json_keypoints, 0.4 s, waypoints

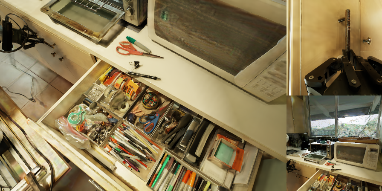R 460 353 103, 73 -29 -63, -67 -8 -74, 13. Camera 312 -543 757, 34 29 -89, 64 -77 0
{"arm": {"points": [373.2, 388.0, 178.1, 471.3, 354.6, 115.2, 449.2, 352.0, 90.8]}}

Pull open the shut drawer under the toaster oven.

{"arm": {"points": [262.7, 374.7, 177.7, 356.6, 340.4, 110.5, 343.1, 338.8, 95.5]}}
